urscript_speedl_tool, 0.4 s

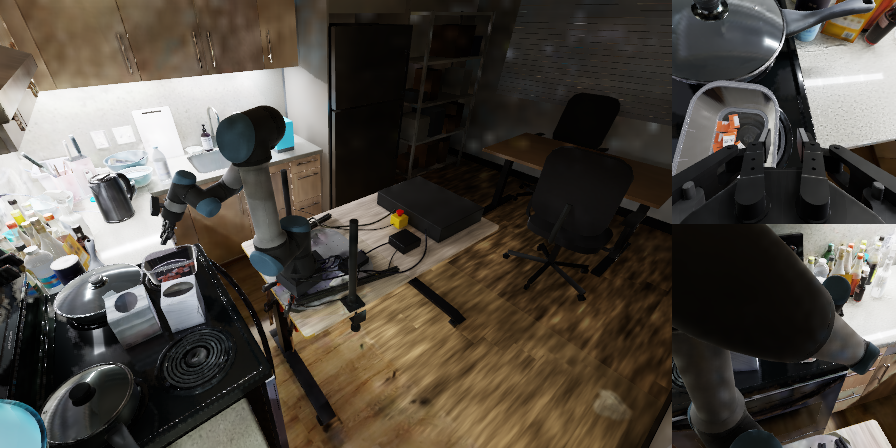R -685 742 990, -49 87 -11, -44 -13 89, 30. Camera 885, 0 56 83, 100 0 0

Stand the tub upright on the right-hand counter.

speedl(in_tool([-0.068, -0.261, -0.048, -0.05, 0.02, 0.13]), a=5)
rq_move(164)
